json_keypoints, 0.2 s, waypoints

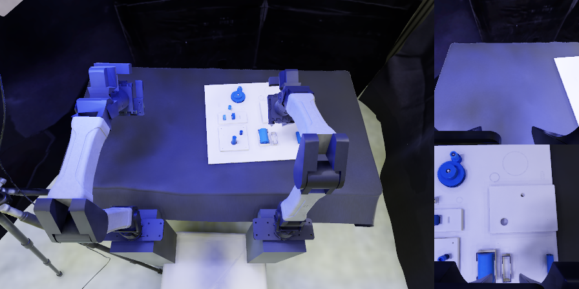R 358 -254 96, 41 -1 -91, 2 -100 2, 39. L 340 247 227, 74 0 -67, -2 -100 -2, 73. Camera -162 -27 917, 47 0 -88, -1 -100 0
{"right": {"points": [308.6, -252.2, 205.0, 357.4, -224.6, 94.9, 358.4, -283.3, 96.3]}, "left": {"points": [250.7, 247.9, 307.5, 338.6, 200.7, 226.1, 340.5, 294.1, 227.6]}}

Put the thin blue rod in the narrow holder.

{"right": {"points": [300.0, -293.3, 214.7, 350.5, -267.9, 105.3, 353.4, -322.8, 107.7]}, "left": {"points": [250.8, 248.0, 307.5, 338.5, 200.6, 225.9, 340.5, 294.1, 227.4]}}
